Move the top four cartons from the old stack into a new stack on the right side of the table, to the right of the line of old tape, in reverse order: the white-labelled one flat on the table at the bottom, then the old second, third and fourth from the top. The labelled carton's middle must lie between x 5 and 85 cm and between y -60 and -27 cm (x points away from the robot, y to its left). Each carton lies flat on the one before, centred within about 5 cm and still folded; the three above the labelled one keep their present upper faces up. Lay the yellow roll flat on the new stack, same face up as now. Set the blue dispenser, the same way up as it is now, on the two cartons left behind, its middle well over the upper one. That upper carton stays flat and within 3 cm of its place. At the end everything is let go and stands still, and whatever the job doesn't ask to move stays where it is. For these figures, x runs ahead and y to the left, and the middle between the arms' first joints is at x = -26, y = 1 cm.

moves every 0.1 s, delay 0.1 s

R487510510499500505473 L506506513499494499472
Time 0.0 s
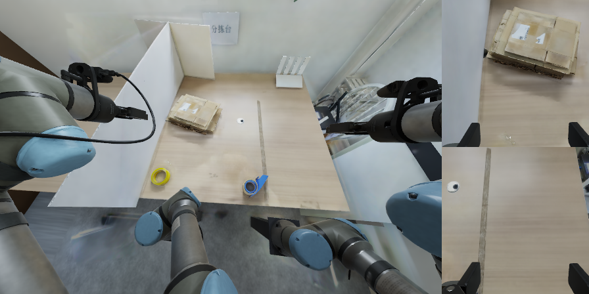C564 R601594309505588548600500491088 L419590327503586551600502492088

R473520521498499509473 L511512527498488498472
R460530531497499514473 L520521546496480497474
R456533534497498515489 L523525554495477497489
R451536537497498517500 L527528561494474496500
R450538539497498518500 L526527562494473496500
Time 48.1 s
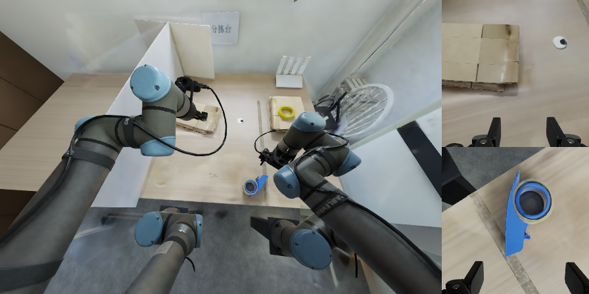C564 R555655292485597480421500561082 L468613342513588545596499473050

L431478475499492500500
L431478475499493500500
L435478476499493501500
L437478478500494501500
L442480480500494501500
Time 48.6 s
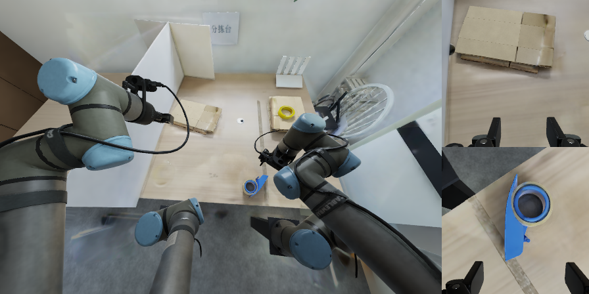C564 R555656291484597480422500562082 L437603331508589544599499484050

L443480480500494500500
L466487488500496500500
L485493495
hold
hold
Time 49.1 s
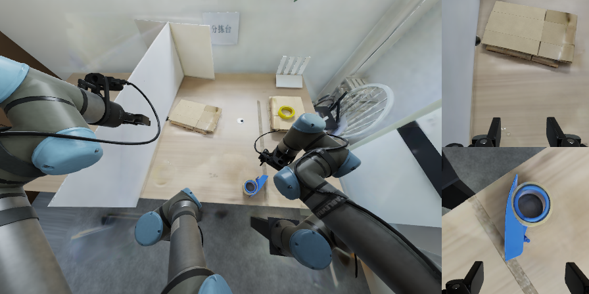C564 R555656291484597480421500562082 L421598325505589544599499490050

hold
R499510497
R499520494
R498534489
R498541487
R497544487
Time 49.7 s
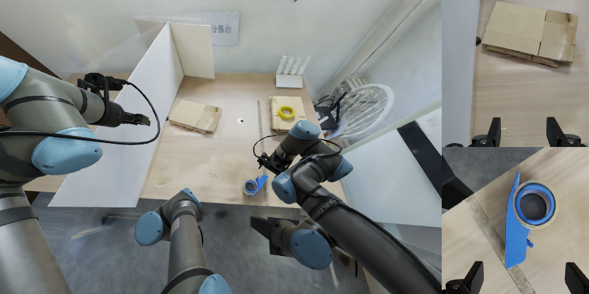C564 R554664289484597480421500562082 L420597325505589545600499490050

R496541488
R495537490
R495535491
R495528494
R496523495
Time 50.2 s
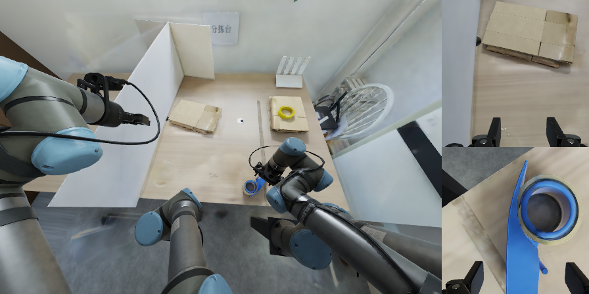C564 R553682284484597480421500562082 L420597325505589545600500490050

R497512497
R499506498
hold
hold
hold
R500500500500501500460
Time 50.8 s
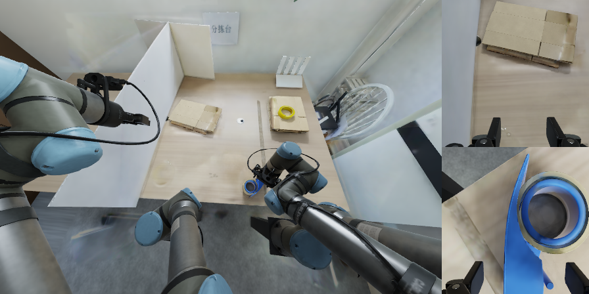C564 R552686283484597480421500562082 L420597325505589545600500490050

R500500500500501500460
R500499500500501500460
R500499500500500500460
R500499500500500500460
R500499501500500500460
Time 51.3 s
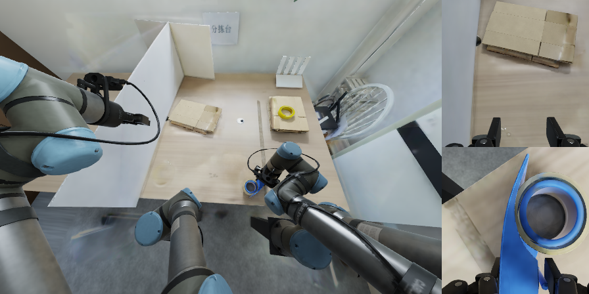C564 R552686283484597480422500562045 L420597325505589545600500490050

R498487502500501500460
R497474504500502500460
R491455511500505500490
R486446517500507500490
R473451532500512500490
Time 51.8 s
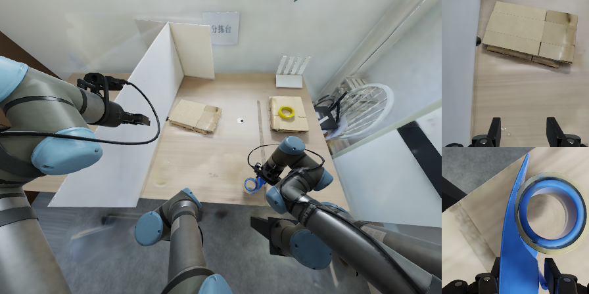C564 R550675285484597480424501565045 L420597325505589545600500490050

R464463543500515500490
R456482553500518500490
R454492555500519500490
R453500556500519500490
R452500557500519500490
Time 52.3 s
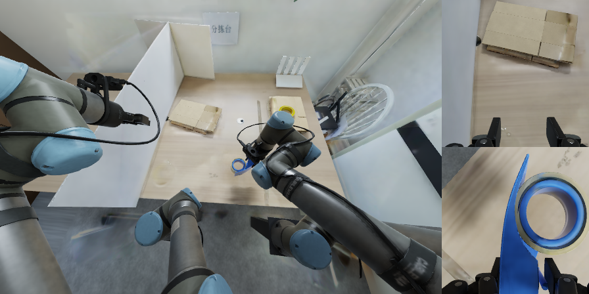C564 R533663307479597485443500582045 L420597325505589545600500490050

R452500557500519500490
R452501557500519500490
R453501557500519500490
R453501557500518500490
R453500557500519500490
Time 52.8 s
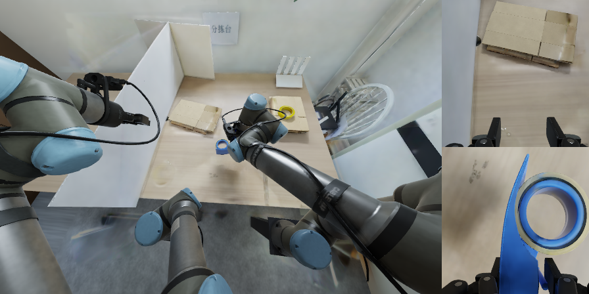C564 R511663333476597492471500596045 L420597325505589545600500490050

R453501557500519500490
R453501557500519500490
R453501557500518500490
R453501557500519500490
R453502557500519500490
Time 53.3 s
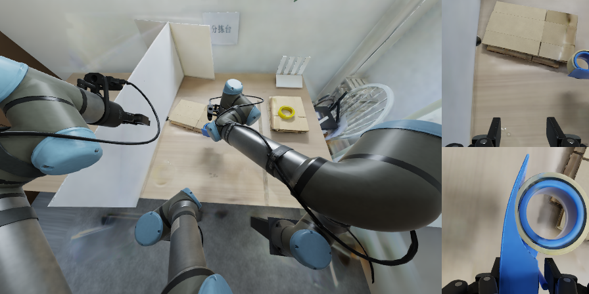C564 R490663360474597500500500600045 L420597325505589545600500490050

R453502556500519500490
R453502556499518499490
R453501556499519499490
R453502557500519499490
R454504555500518500490
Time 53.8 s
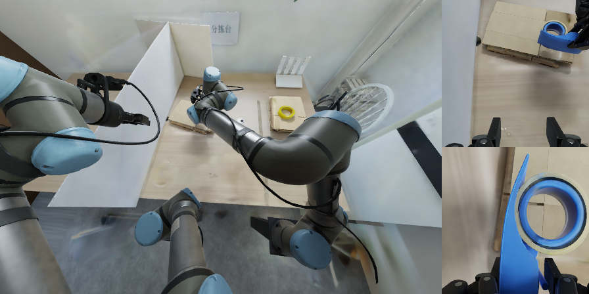C564 R468663386476597507530500595045 L420597325505589545600500490050

R456506553500517500490
R464517543500514500490
R471526534500512500490
R483532520500507500490
R489530512500504500490
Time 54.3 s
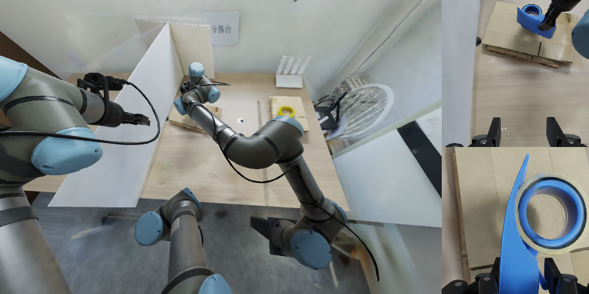C564 R451669407478597513551500586045 L420597325505589545600500490050

R496524503
R498519501
R500509500
R500505500
hold
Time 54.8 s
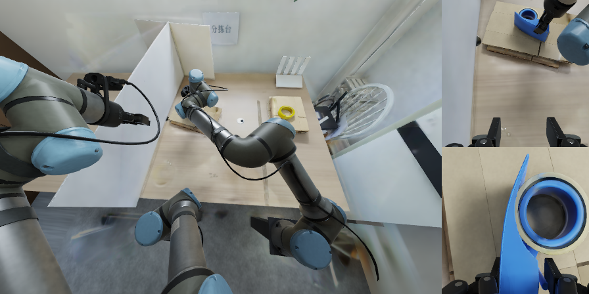C564 R450677409478597514553500585045 L420597325505589545600500490050

hold
hold
R500501499499500500531
R500500499499500500531
R501488499500500500531
R503475499500500500524
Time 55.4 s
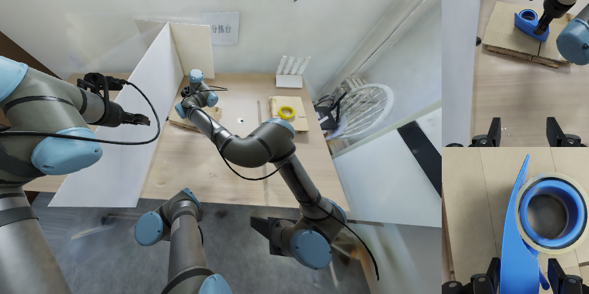C564 R449677409478597513553501585059 L420597325505589545600500490050

R506457496500500500511
R507447494
R515443483
R520445473
R526450462
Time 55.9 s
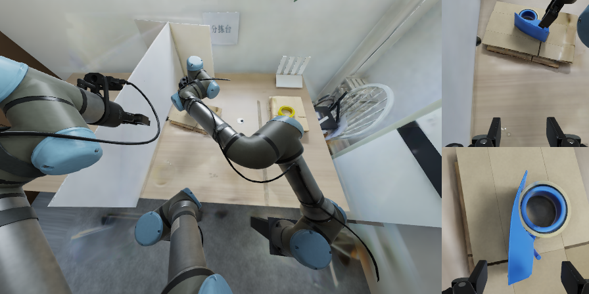C564 R453658405478597513553501585076 L420597325505589545600500490050

R526454460
R522464465
R517471473
R508485486
R504492494
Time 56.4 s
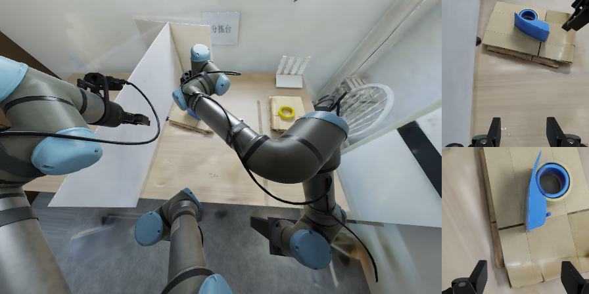C564 R463642390478597513553501585076 L420597325505589545600500490050

R500497500
hold
hold
hold
hold
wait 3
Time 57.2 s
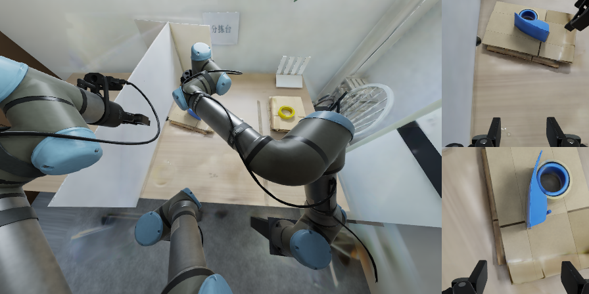C564 R464641389478597513553501585076 L420597325505589545600500490050

hold
hold
hold
hold
hold
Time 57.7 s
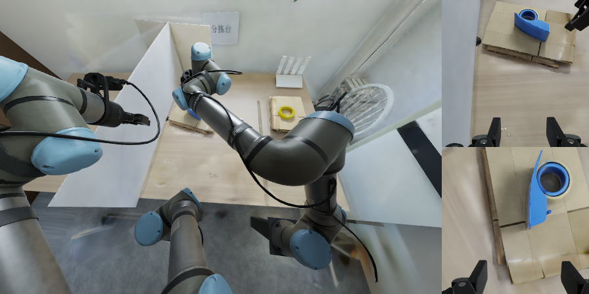C564 R464641389478597513553501585076 L420597325505589545600500490050

hold
hold
hold
hold
hold
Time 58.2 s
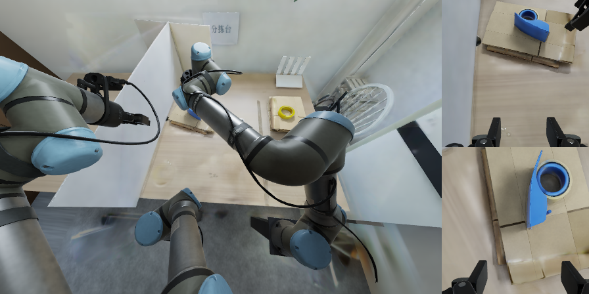C564 R464641389478597513553501585076 L420597325505589545600500490050

done
